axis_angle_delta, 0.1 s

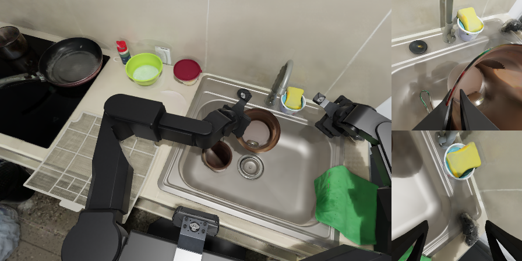R 657 -339 187, 56 11 -82, 77 -44 47, 76. L 599 -77 155, 61 -47 -64, -52 -85 12, 9. Base. Camera 151 -12 860, 45 11 -88, 24 -97 0

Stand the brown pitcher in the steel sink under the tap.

right position: 0.7 -3.2 -0.8; rotation: -0.87 -0.01 0.50 8.1; gripper: 7.6
left position: -1.3 -1.7 -0.3; rotation: 0.19 0.98 0.04 7.5; gripper: 0.0
base: 0.0 0.0 0.0
